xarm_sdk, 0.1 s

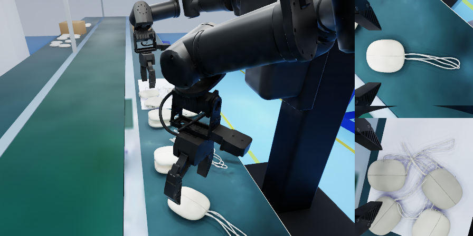R 365 -419 49, 0 1 -100, -24 97 1, 108. L 326 316 51, 5 -5 -100, 74 68 0, 108. Camera 438 744 492, -17 -87 -47, -98 19 1
right.set_servo_cartesian([364.8, -419.5, 49.0, 179.4, 0.3, -166.3])
right.set_gripper_position(850)
left.set_servo_cartesian([326.2, 316.3, 50.6, 179.7, 3.8, 132.6])
left.set_gripper_position(850)

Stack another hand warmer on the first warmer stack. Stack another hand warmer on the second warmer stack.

right.set_servo_cartesian([362.5, -421.9, 47.1, 179.5, -0.1, -166.5])
right.set_gripper_position(849)
left.set_gripper_position(848)
